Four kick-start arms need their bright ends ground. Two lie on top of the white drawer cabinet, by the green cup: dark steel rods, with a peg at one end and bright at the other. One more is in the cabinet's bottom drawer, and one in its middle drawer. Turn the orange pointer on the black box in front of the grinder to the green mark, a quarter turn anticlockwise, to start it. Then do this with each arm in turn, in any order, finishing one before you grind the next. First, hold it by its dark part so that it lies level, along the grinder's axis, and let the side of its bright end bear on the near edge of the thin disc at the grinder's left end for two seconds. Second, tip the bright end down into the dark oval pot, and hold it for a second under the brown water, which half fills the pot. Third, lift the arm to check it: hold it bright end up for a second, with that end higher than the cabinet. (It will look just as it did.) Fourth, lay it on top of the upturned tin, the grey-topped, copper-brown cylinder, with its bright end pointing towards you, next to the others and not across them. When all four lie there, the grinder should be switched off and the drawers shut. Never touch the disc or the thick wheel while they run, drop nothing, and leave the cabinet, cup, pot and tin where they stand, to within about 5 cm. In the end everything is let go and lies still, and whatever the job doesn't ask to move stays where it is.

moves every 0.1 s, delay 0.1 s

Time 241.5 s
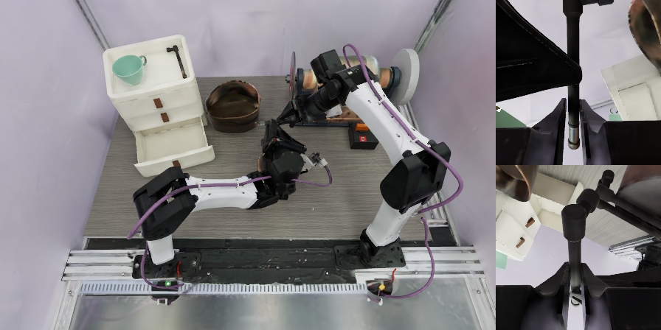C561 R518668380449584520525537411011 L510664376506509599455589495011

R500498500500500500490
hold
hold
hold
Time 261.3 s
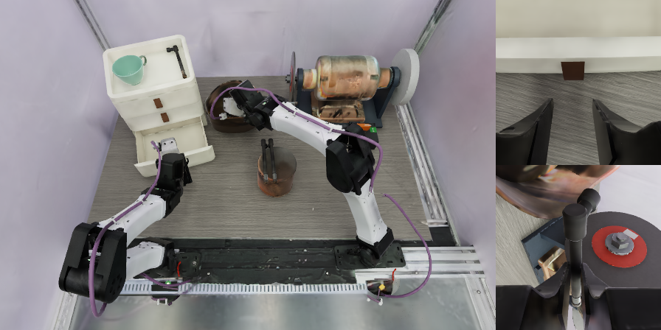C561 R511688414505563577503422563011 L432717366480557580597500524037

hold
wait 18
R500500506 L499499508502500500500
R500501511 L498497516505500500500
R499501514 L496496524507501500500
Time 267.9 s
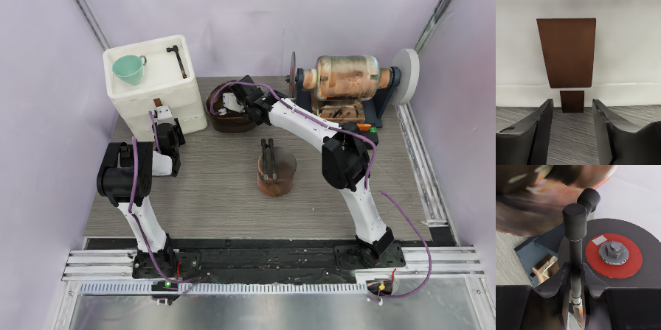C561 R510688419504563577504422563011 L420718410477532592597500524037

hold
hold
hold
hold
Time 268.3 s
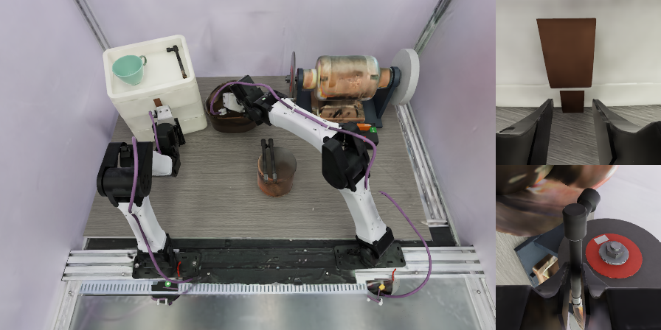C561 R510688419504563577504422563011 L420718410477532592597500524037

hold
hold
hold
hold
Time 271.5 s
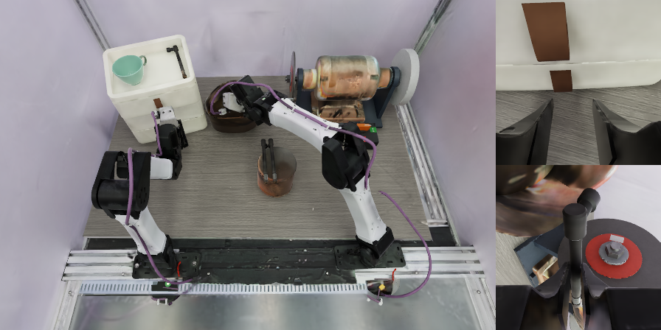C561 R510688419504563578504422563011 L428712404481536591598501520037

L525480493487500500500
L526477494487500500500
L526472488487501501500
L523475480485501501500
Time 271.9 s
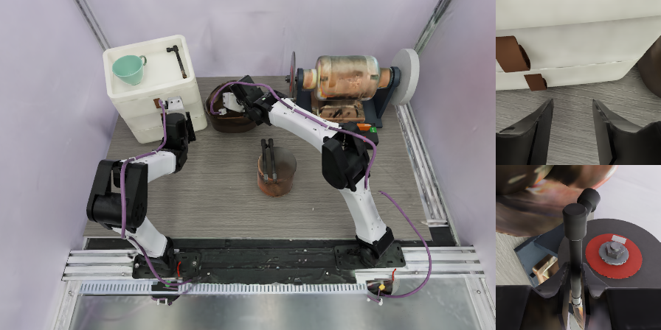C561 R510688419504563578504422563011 L436703404484542589599501517037

L520478476484500502500
L519475475486500502500
L517472474487500503500
L514471473488500503500
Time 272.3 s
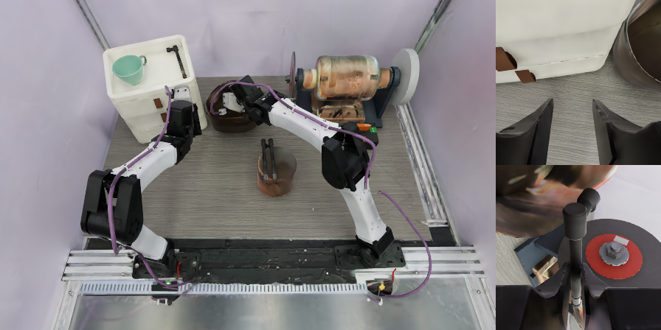C561 R510689420504563578504422563011 L443693400487550586599503513037

L511466480491499502500
L509463486492498502500
L506469491494497502500
L503471500495496502500
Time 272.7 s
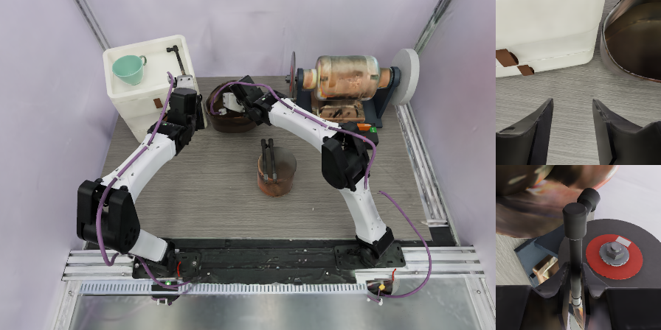C561 R510689420504563578504422563011 L448679397489553584599504511037

L500475508495495502500
L499476516496494502500
L498477522496493502500
L495480523496493502500
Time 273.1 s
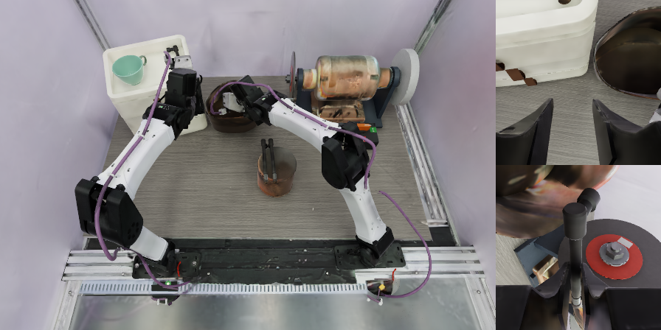C561 R510689420504563578504422563011 L449667403487551585599502514037

L494480524496493501500
L492478524497492501500
L488478524497491501500
L488480523497491501500
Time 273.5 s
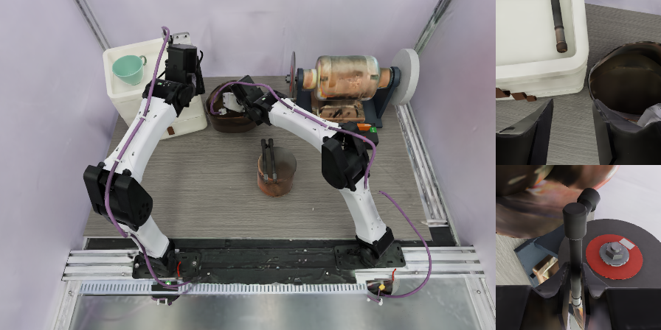C561 R510689420504563577504422563011 L450655412484549586598501518037

L489491515496492501500
L489496512496493501500
L489499509495493502500
L490497511497493501500
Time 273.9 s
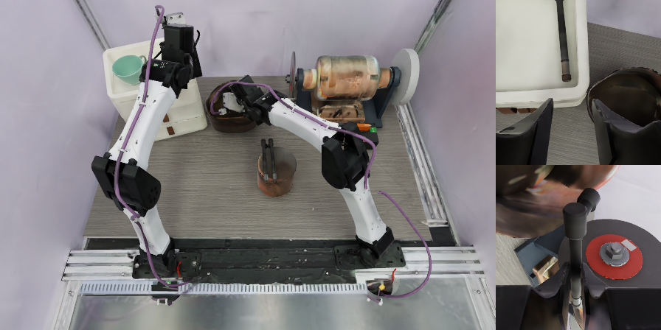C561 R510689420504563577504422563011 L448648418481548586598499522037

L490498510497493501500
L491502507497494501500
L491503506496495501500
L492504506496495502500
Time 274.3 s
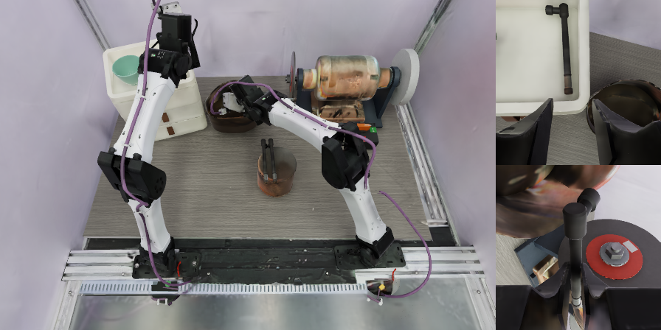C561 R510689420504563577504422563011 L446644421479547586597498525037

L493505506497495501500
L493506505497495501500
L493507505496495501500
L493506504497495501500
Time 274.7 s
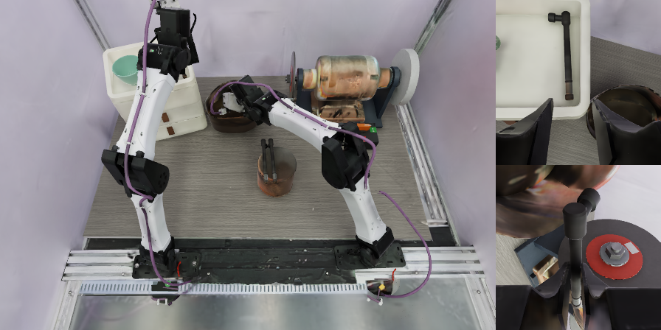C561 R510689420504563577504422563011 L446642423478546586596498526037

L494508503497496502500
L495513500495496502500
L495513500496497502500
L496512500496497502500
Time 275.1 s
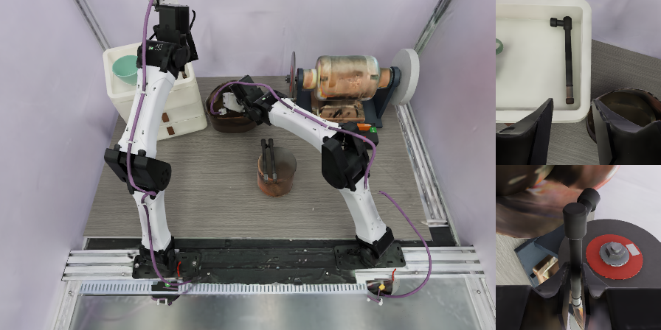C561 R510689420504563577504422563011 L445641423477546586596498527037

L496512500496497501500
L496512500496497501500
L498510501497498501500
L498505501
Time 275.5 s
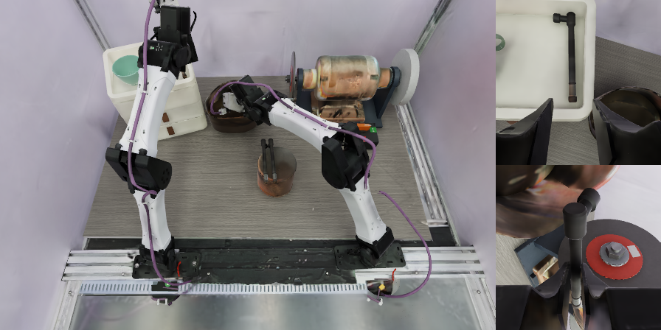C561 R510689420504563577504422563011 L445645423475549584596500529037

hold
L499496499
L500496500
L500496500
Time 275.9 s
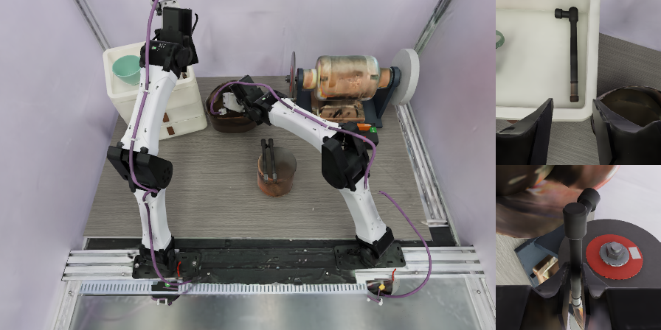C561 R510689420504563577504422563011 L444645424474549583595501530037

L500496500
L500496500
L501496500
L500496500
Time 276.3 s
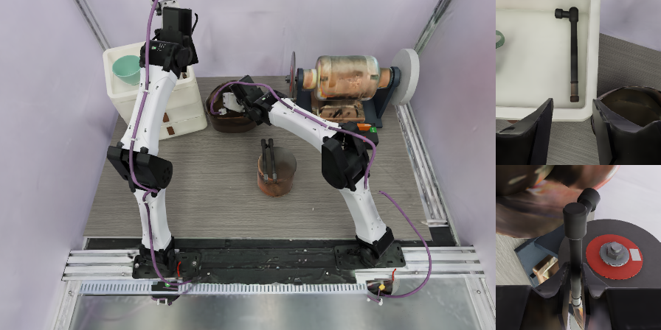C561 R510689420504563577504422563011 L444645424474549583595501530037

L501497500
L501496500
L500497500
L500497500
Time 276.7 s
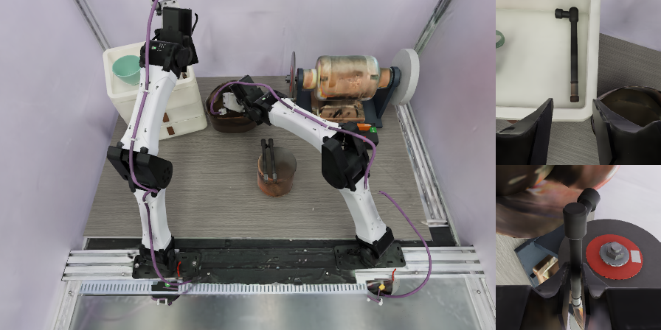C561 R510689420504563577504422563011 L444645424474549583595501530037

L500497500
L501497500
L500497500
L500497499
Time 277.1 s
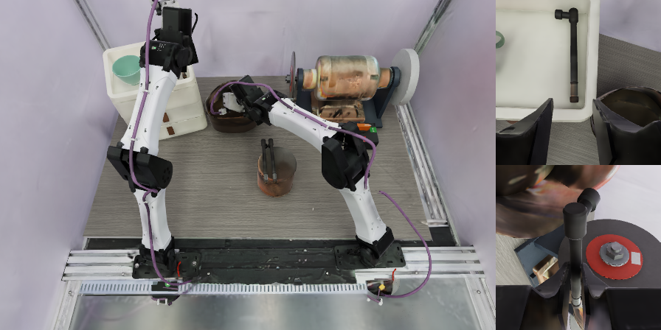C561 R510689420504563577504422563011 L444645424474549583595500530037

L500497499
L500498499
L500498499
L500498499
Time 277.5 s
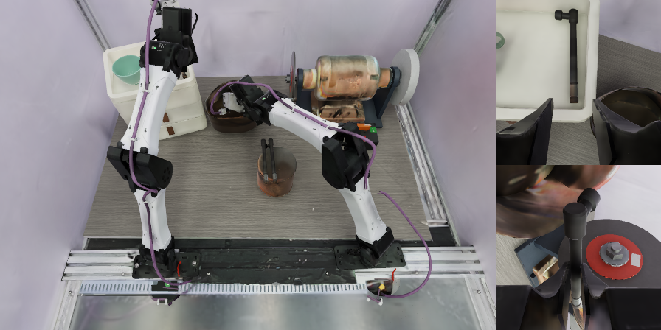C561 R510689420504563577504422563011 L444645424474548583595500530037

L500499498
hold
hold
hold
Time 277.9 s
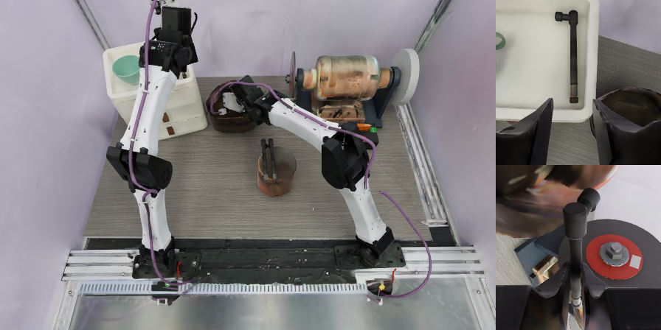C561 R510689420504563577504422563011 L444643423474548584595500530037

L501504501
L501506501
L501506502
L501506501
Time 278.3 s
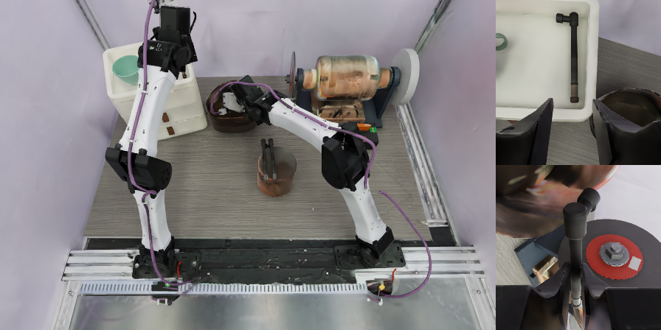C561 R510689420504563577504422563011 L444643423474547584595499530037

L501506501
L501505501
L501503501
L501502501
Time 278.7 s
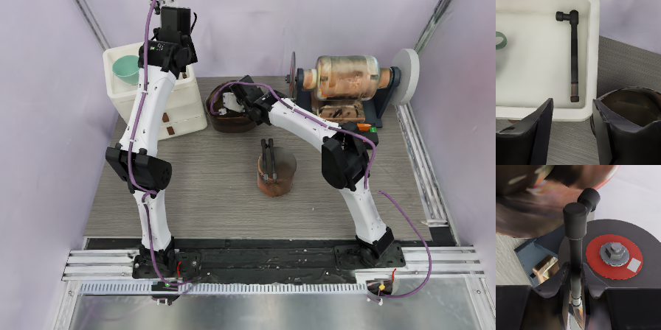C561 R510689420504563577504422563011 L444644423474548584595500530037

L501502501
L501502501
L501502501
L501502501
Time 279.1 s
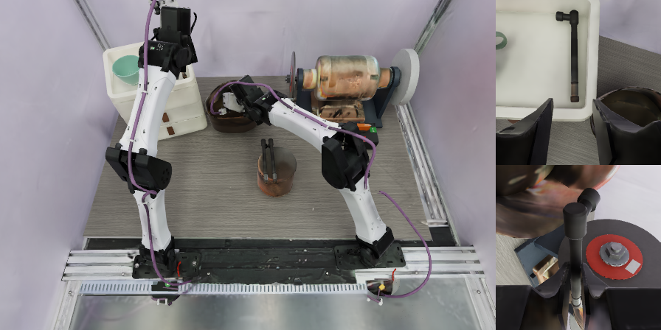C561 R510689420504563577504422563011 L444644423474548584595500530037

L501502501
L501502501
L501502501
L501502501
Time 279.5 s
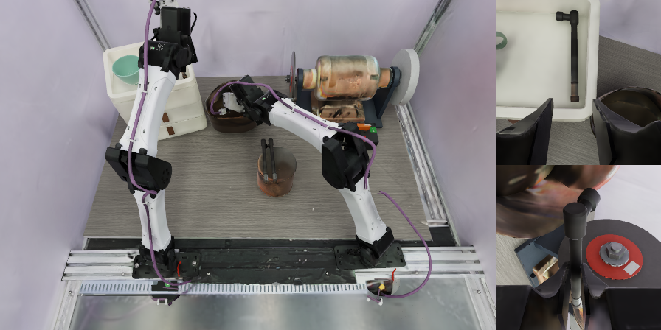C561 R510689420504563577504422563011 L444644423474548584595500530037

L500502501
L500502501
hold
hold
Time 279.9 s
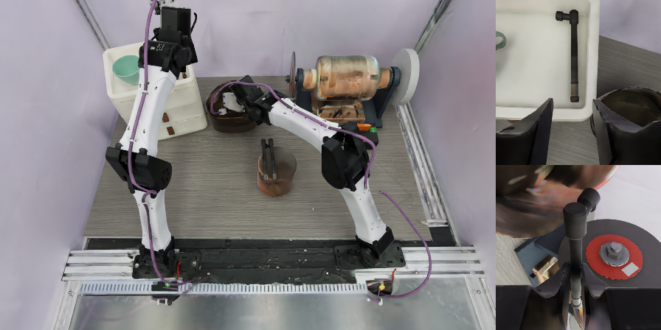C561 R510689420504563577504422563011 L444644423474548584595500530037

hold
hold
hold
hold
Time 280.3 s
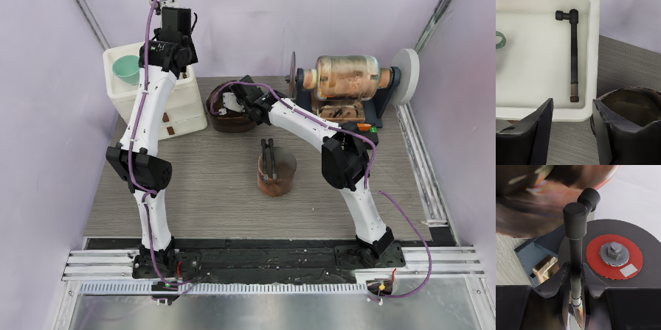C561 R510689420504563577504422563011 L444644423474548584595500530037

hold
hold
hold
hold
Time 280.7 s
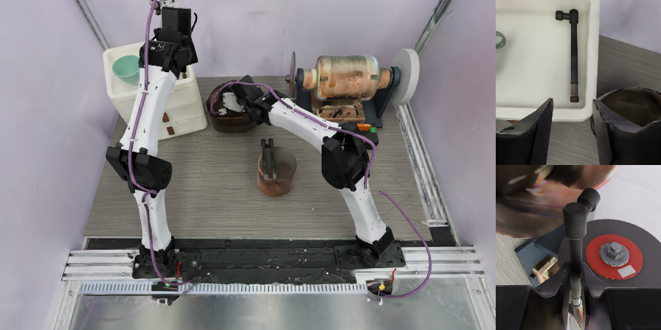C561 R510689420504563577504422563011 L444644423474548584595500530037

hold
hold
hold
hold
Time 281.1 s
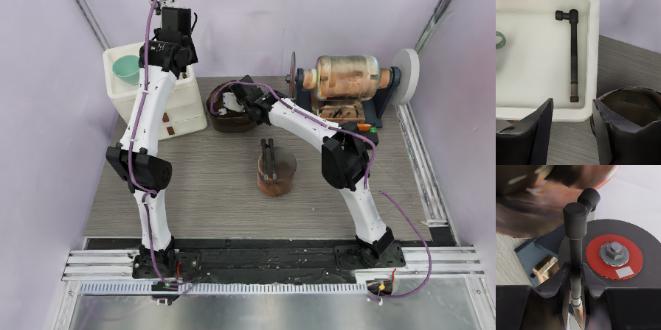C561 R510689420504563577504422563011 L444644423474548584595500530037

hold
hold
hold
hold
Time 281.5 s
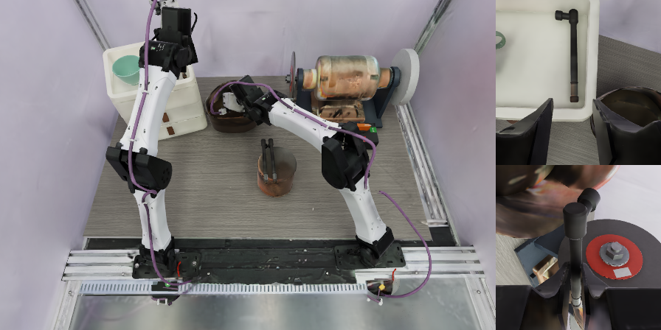C561 R510689420504563577504422563011 L444644423474548584595500530037

hold
hold
hold
hold
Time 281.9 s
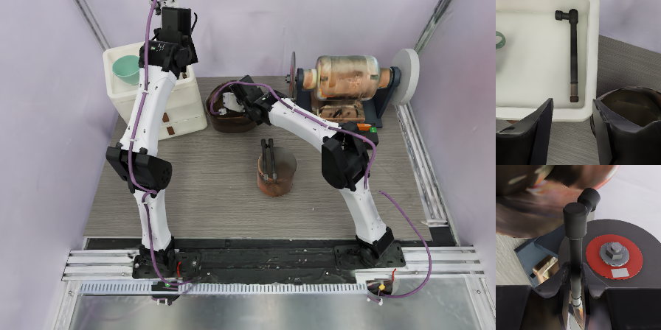C561 R510689420504563577504422563011 L444644423474548584595500530037

hold
hold
hold
hold
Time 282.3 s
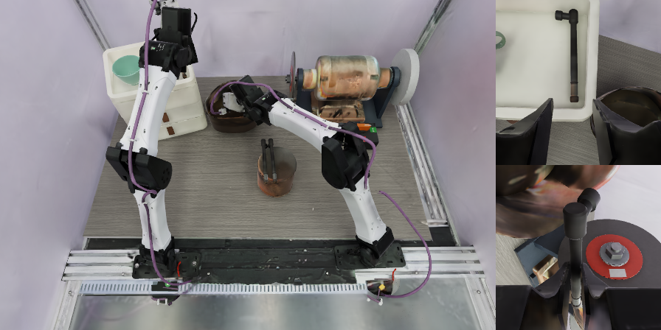C561 R510689420504563577504422563011 L444644423474548584595500530037

hold
hold
hold
hold
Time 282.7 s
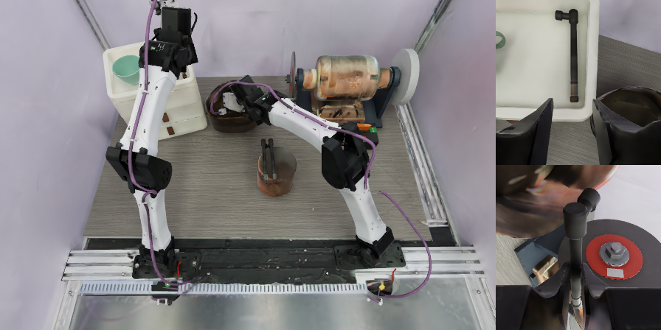C561 R510689420504563577504422563011 L444644423474548584595500530037

hold
hold
hold
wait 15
R500500501 L498507510500502494488
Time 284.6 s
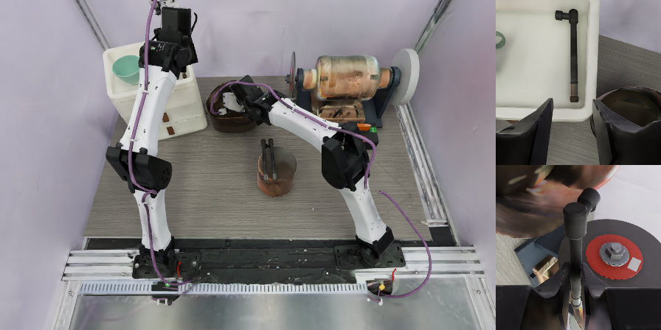C561 R510689420504563577504422563011 L444644423474548584595500530037

R500500502 L495515519499504488488
L491522527499505484491
L489527532499505482500
R500501502 L493526531499505483500
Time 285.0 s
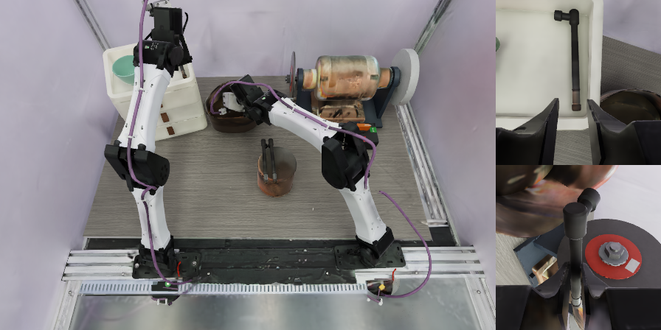C561 R510688420504563577503422563011 L439651429480553582596491528026

R500501502 L498519528501505484500
R500501502 L502510522502504487500
R500502501 L503507517502504489500
R500503501 L504504514502503491500
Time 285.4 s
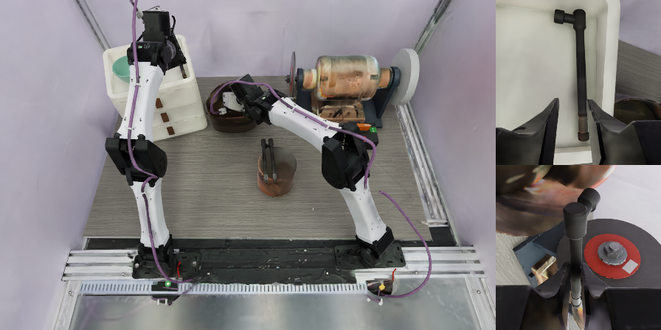C561 R510688420504563577503422563011 L436658435489557581595481527026

R500503501 L503503512502502492500
R500503501 L503505509501502494500
R500503501 L504505507500501495500
R500503501 L505505506499501496500
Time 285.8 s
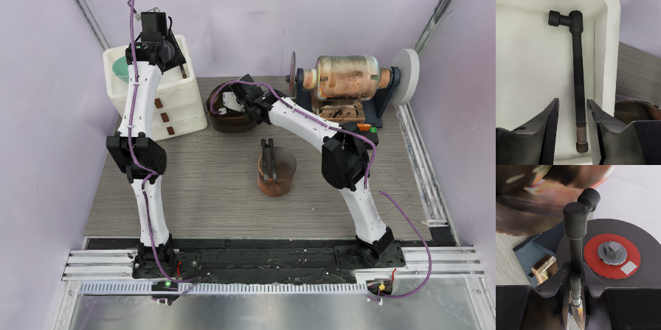C561 R510688420504563577503422563011 L436660437493558581594476525026

R500503501 L505504505500501497500
R500503501 L504507503498501497500
R500503501 L504510499497501498500
R500502501 L504512500496501498500
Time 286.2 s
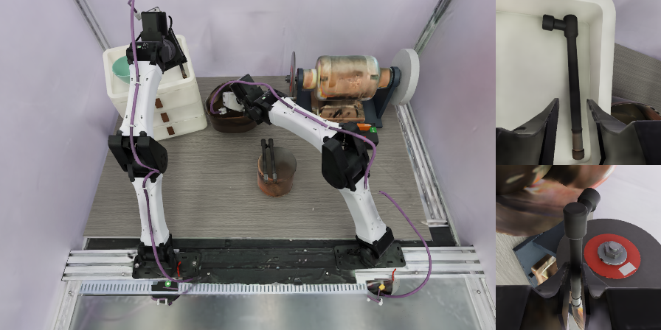C561 R510688420504563577503422563011 L437661439495558581594475524026

R500502501 L503511500496500498500
R500502501 L503511499496500498500
R500502501 L502508499497500498500
R500502501 L502504497
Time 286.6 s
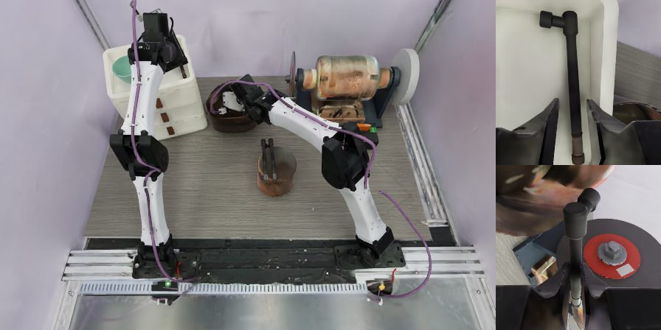C561 R510688420504563578504422563011 L438663439495559580594475524026

R500502500 L502502498
R500502500 L502502498
L501502498
L501501498
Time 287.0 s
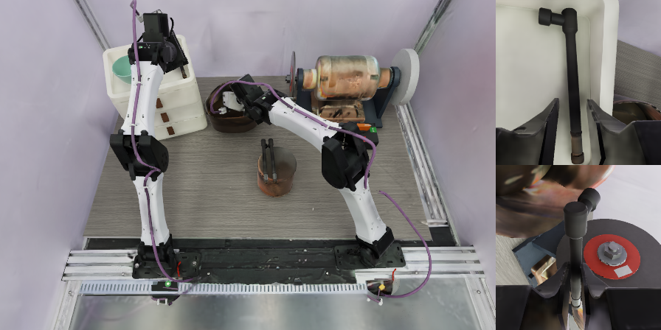C561 R510688420504563578504422563011 L438664439496560580593474524026

hold
hold
hold
hold
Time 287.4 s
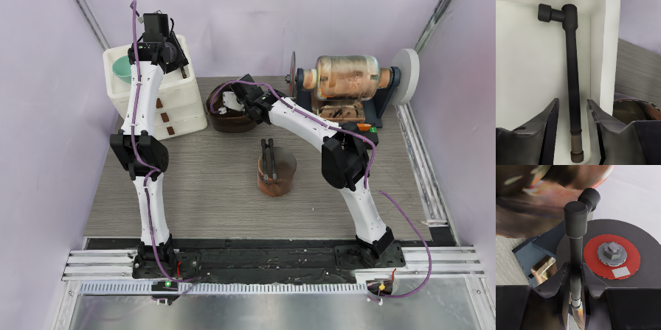C561 R510688420504563578504422563011 L438664438496561579593474525026

hold
hold
hold
hold
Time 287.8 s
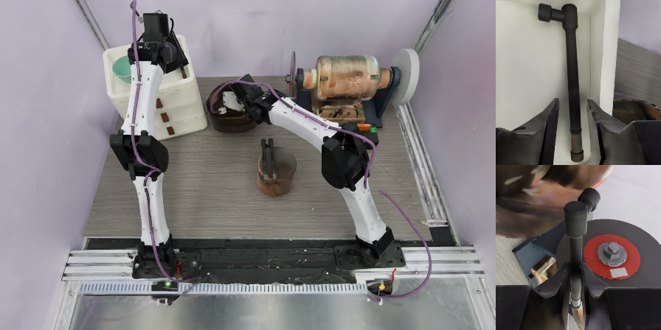C561 R510688420504563578504422563011 L438664438496561579593474525026

hold
hold
hold
hold
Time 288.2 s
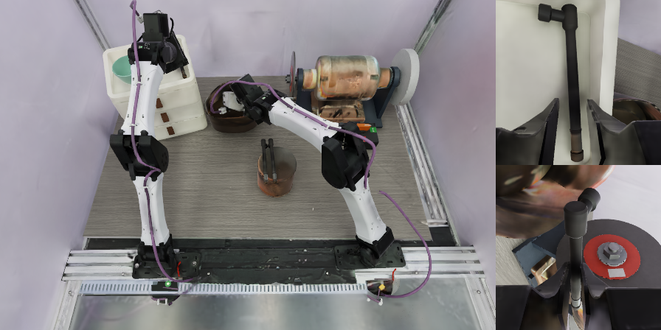C561 R510688420504563578504422563011 L438664438496561579593474525026

hold
hold
hold
hold
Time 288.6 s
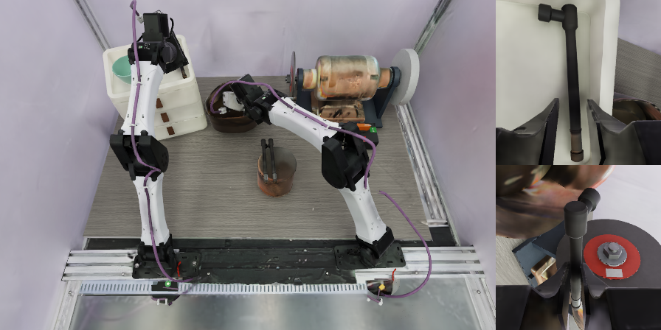C561 R510688420504563578504422563011 L438664438496561579593474525026

hold
hold
hold
hold
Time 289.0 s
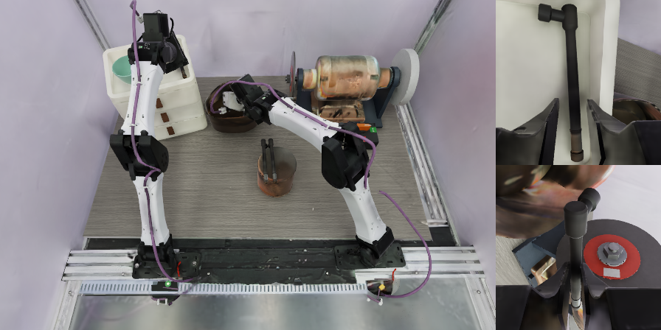C561 R510688420504563578504422563011 L438664438496561579593474525026

hold
hold
hold
hold
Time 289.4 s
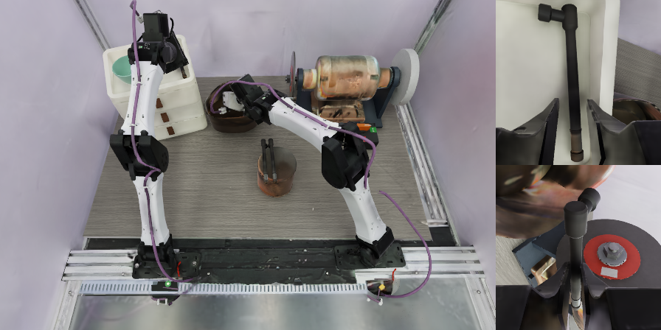C561 R510688420504563578504422563011 L438664438496561579593474525026

hold
hold
hold
hold
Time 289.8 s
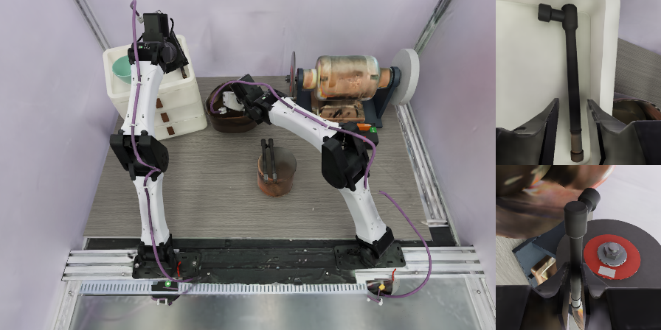C561 R510688420504563578504422563011 L438664438496561579593474525026

hold
hold
hold
hold
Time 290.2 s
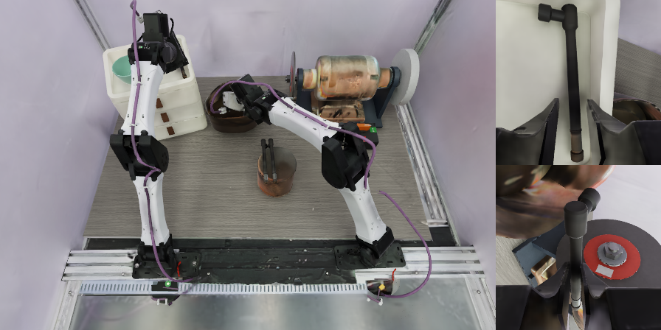C561 R510688420504563578504422563011 L438664438496561579593474525026

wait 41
R501494489499500499490 L500503500500500500493
R501487479 L501505501500500500493
R498474473498500501490 L501506500500500500495
R497457469499500503490 L501506498
R495450473501499505490 L500504496
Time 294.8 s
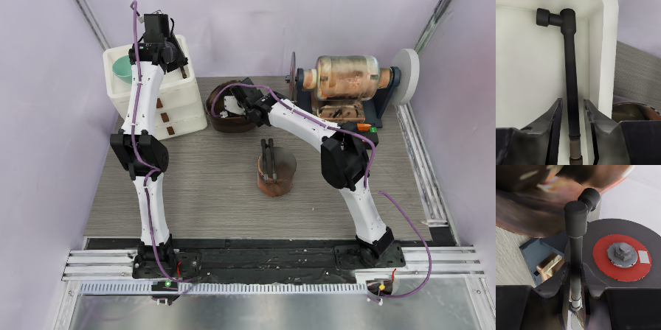C561 R511692417506567574501426567011 L438664440496558581593473524019

R487435477503497511490 L500504493497500500500
R482426481504496517490 L500504492496500501500
R486432486505497516490 L500505491496500501480
R482438485503495520490 L500504491496500500480
